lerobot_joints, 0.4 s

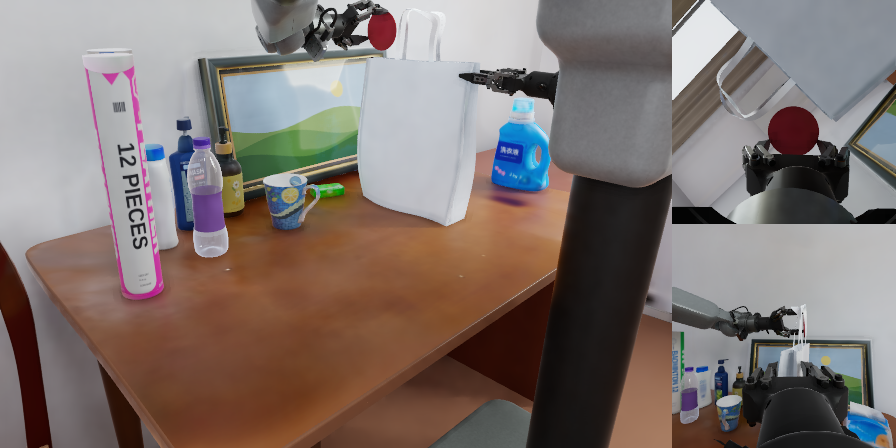R joints 67 -71 -149 136 11 11 -3, 379 -151 321, 95 30 7, 30 -95 2, 41. L joints -25 -69 76 -55 58 -18 -53, 632 -136 412, 5 -100 0, 70 3 -71, 83. Camera -287 788 446, 70 -61 -38, -66 -75 0
{"right_j1.pos": 67.2, "right_j2.pos": -71.4, "right_j3.pos": -149.4, "right_j4.pos": 135.9, "right_j5.pos": 10.6, "right_j6.pos": 11.2, "right_j7.pos": -2.6, "right_grip.pos": 46, "left_j1.pos": -24.6, "left_j2.pos": -69.0, "left_j3.pos": 76.5, "left_j4.pos": -54.9, "left_j5.pos": 58.2, "left_j6.pos": -17.7, "left_j7.pos": -53.3, "left_grip.pos": 93}

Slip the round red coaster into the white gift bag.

{"right_j1.pos": 67.2, "right_j2.pos": -71.4, "right_j3.pos": -149.4, "right_j4.pos": 135.9, "right_j5.pos": 10.6, "right_j6.pos": 11.2, "right_j7.pos": -2.6, "right_grip.pos": 45, "left_j1.pos": -24.1, "left_j2.pos": -67.8, "left_j3.pos": 76.7, "left_j4.pos": -57.3, "left_j5.pos": 57.9, "left_j6.pos": -17.2, "left_j7.pos": -52.2, "left_grip.pos": 47}
